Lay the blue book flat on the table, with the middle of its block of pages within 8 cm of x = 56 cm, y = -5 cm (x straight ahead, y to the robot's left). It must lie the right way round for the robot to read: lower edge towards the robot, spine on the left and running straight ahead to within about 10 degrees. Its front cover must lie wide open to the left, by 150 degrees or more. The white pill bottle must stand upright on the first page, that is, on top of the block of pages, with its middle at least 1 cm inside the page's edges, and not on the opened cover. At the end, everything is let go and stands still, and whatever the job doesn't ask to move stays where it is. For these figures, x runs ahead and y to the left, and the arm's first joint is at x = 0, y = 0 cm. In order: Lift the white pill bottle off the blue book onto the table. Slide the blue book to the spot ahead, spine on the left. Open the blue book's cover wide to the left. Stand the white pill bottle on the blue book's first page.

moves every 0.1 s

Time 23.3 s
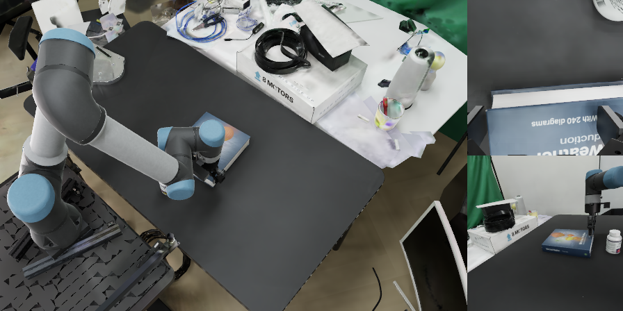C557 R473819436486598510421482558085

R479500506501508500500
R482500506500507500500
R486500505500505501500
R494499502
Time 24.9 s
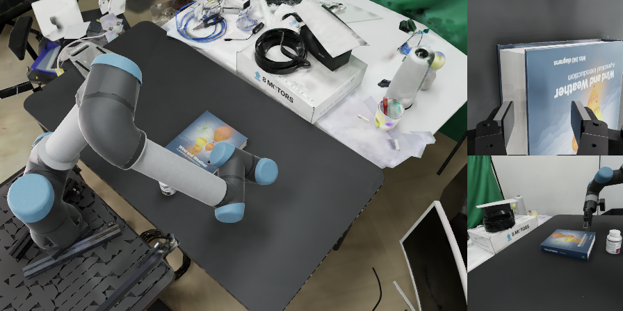C557 R482814439442565549450424543045

R527504507526500529491
R524506508524500527486
R523506507522500526493
R514506505513500515494
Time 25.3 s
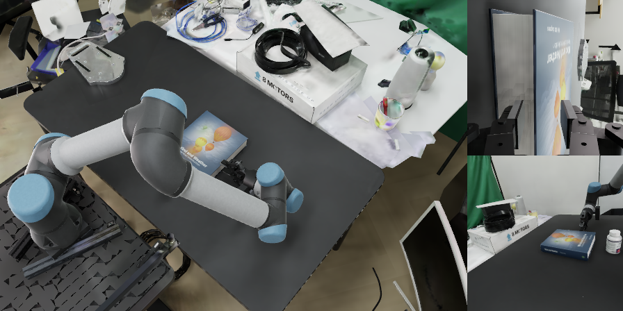C557 R491815442426527562479404517030

R507504502506500507500
R500502500
hold
hold
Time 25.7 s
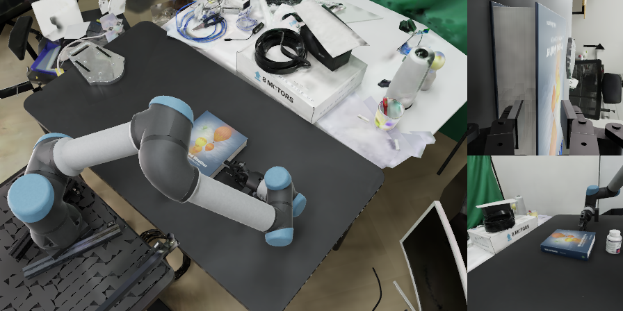C557 R491815442426523563482403515030

hold
R494502504
R489503509
R487503511
R490501510
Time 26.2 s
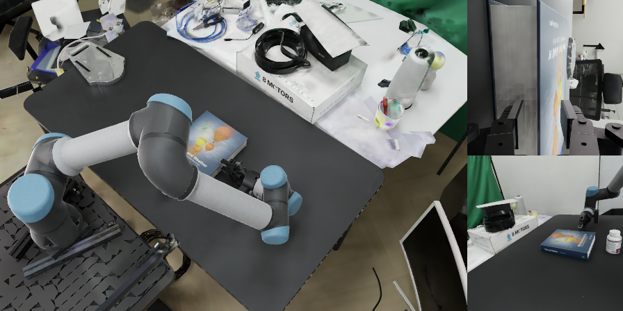C557 R488816444426523563482403515030

R492497507
R494493506
R496490504
R497488504
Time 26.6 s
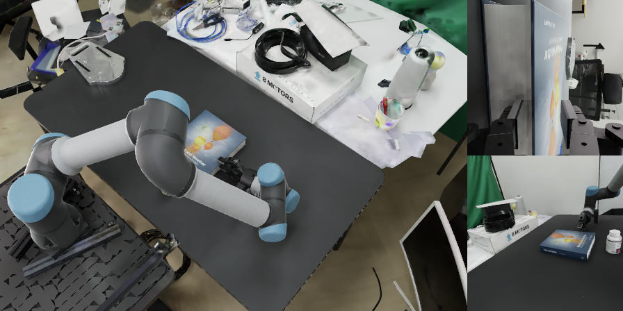C557 R487815446426523563482403515030

R497486503
R497485503
R495484505
R493484507
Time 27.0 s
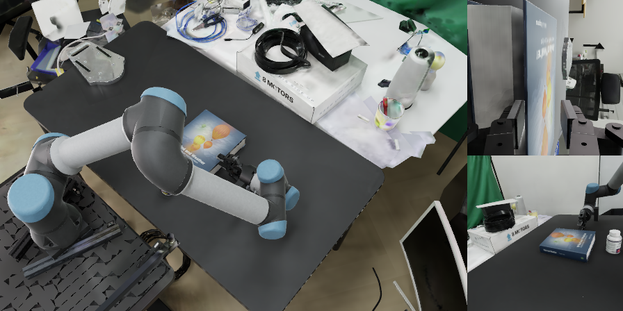C557 R486811446426523563482403515030

R489484510
R486485512
R489490510
R494494506
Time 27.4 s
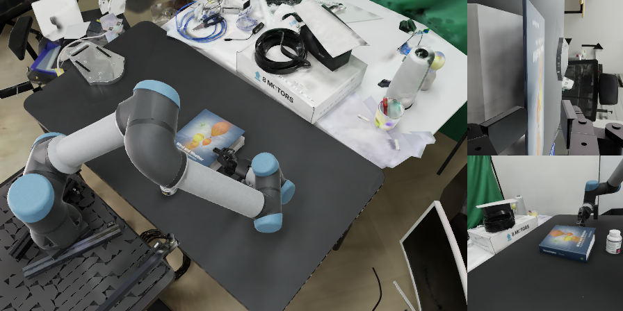C557 R482807449426523563482403515030

R499498502
R499498501
R499498501
R499498501
hold
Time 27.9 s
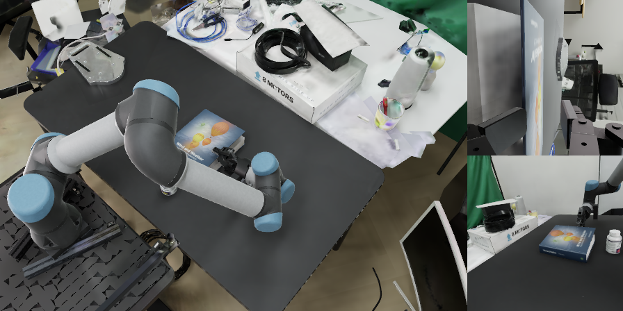C557 R482806450426523563482403515030

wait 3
R494489504495501495500
R489478509491502490500
R483462514485502483500
R483454516482501479500
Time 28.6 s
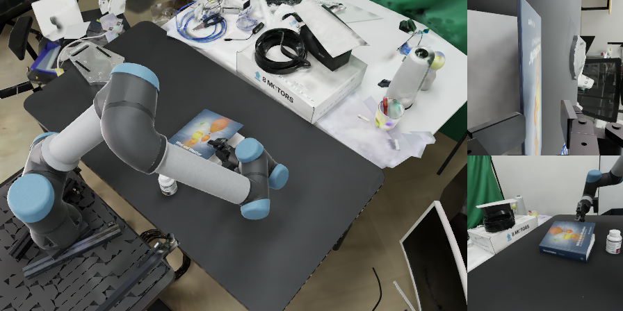C557 R478798453431540560470409527030

R478451519479500476494
R476453521479500476494
R472459525479500476491
R470462527479500476500
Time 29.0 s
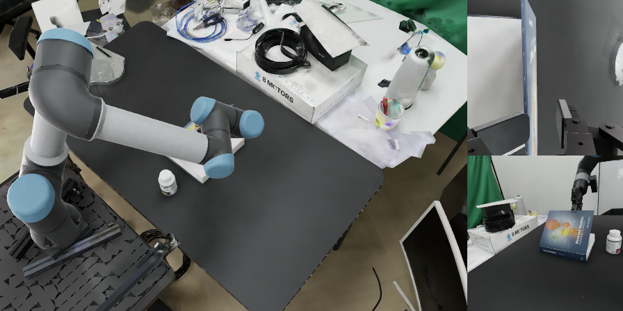C557 R469781461448573545445431548022

R466469530479500476492
R464472531479500476500
R460478534481500478500
R458481537483500481500
